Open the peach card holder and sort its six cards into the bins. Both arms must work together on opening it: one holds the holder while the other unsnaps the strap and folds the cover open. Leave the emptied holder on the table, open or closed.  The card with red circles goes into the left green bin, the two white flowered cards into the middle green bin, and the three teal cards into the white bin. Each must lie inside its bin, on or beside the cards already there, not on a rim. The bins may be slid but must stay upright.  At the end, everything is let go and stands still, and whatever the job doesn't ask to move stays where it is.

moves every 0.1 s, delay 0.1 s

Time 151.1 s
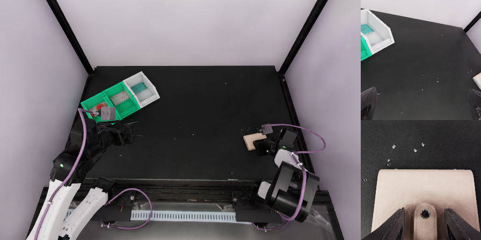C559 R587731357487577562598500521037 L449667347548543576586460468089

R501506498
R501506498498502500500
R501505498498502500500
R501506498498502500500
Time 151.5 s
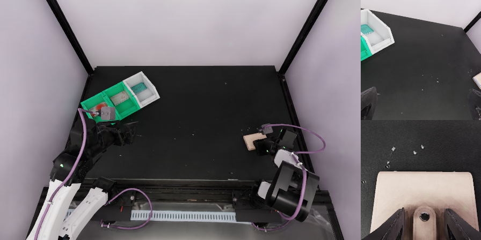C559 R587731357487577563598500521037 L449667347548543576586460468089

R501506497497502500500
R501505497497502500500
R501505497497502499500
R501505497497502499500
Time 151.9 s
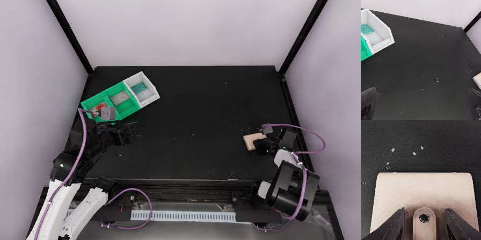C559 R587731357487577563598501520037 L449667347548543576586460468089

R501505496497502499500
R501505496497502499500
R501505496497501500500
R501505496497501500472 L509505501497501499460
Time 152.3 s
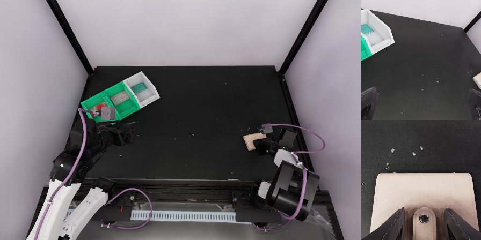C559 R587731357487577563598501520037 L449667347548543576586460468089

R501505496497501500472 L517510501494501497460
R501505495497501499483 L529517502490502495460
R501505495497501499489 L535520505487501493460
R501505495497501500489 L525512507491498493460
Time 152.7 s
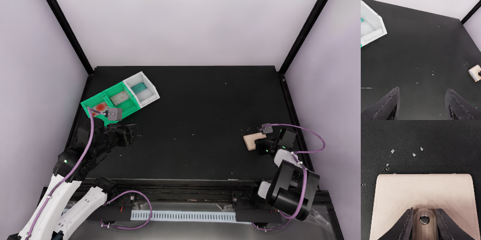C559 R587731358487576563598501520020 L457672346553550568583456467027

R500502496497501500489 L525509509492497492473
R500498498497501500490 L528508509492497490492
R500498498497501500490 L526504506494499491500
R498497499497498500490 L531506506493499490500
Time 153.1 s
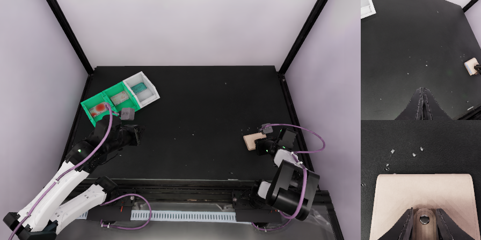C559 R587731358487576563598501520020 L466678347556556561581448473000

R496496499497496500490 L534509507491499490500
R495496500497496500490 L530507506493499491500
R491496501497489499490 L532507506492500490500
R485496502497482499490 L535507506492500489500
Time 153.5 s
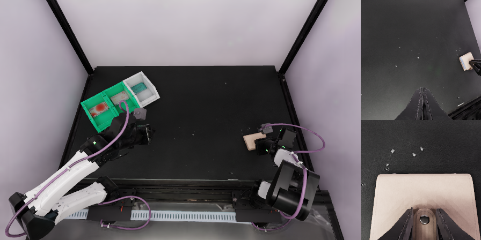C559 R587731358487577562598500520020 L474684348558561554579443479000

R485496501498481500490 L531505505493501490500
R480496501499477501490 L536508503491502490500
R476496500499474501490 L538508503490502488500
R477496499498477502490 L535504501492503489500
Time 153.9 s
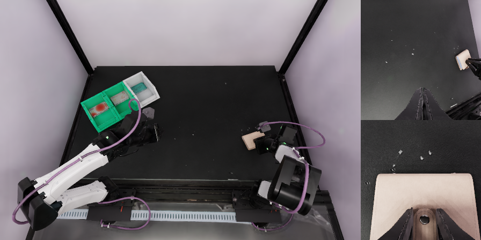C559 R585731360480578559594498534020 L482690350561564548577437486000

R474496497498475503490 L538505501491503488500
R472496496498474504490 L541504501491503487500
R474496496498477504490 L536501501492503488500
R472496495498475505490 L540504501491504488500
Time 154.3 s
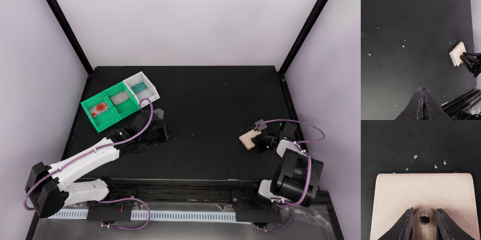C559 R582731361471579555586496551020 L492697350564566539573433493000

R470496495498473505490 L542501502490504487500
R473496494497477505490 L538496502493504487500
R471496494497475505490 L541495502492504487500
R469496492497473505490 L543490503493504485500
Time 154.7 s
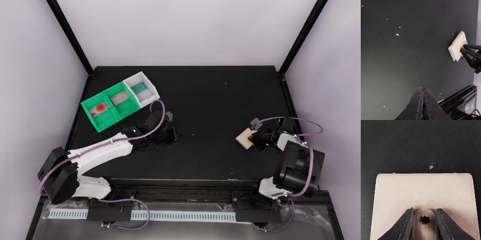C559 R578730362463579549576495565021 L499704350567568530571429500000

R467496493496469506490 L545489503491504484500
R467496492496468506490 L542492503489505485500
R466496491496468506490 L537490502488505485500
R466496489497468505490 L536488502488505484500
